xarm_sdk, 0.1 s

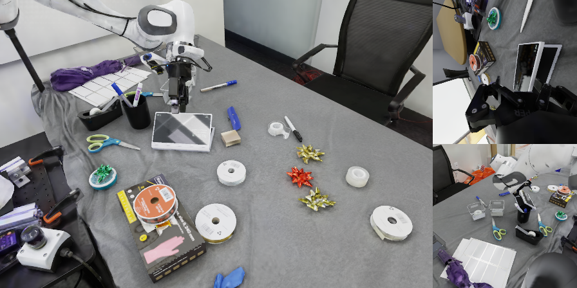R 554 -57 101, -44 -50 -74, 49 56 -67, 88. Camera 270 -721 611, 39 63 -67, 82 -57 -6
arm.set_servo_cartesian([554.4, -57.3, 101.4, -137.9, 0.0, 138.5])
arm.set_gripper_position(850)

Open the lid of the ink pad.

arm.set_servo_cartesian([540.8, -71.0, 112.8, -141.4, -0.3, 137.0])
arm.set_gripper_position(846)
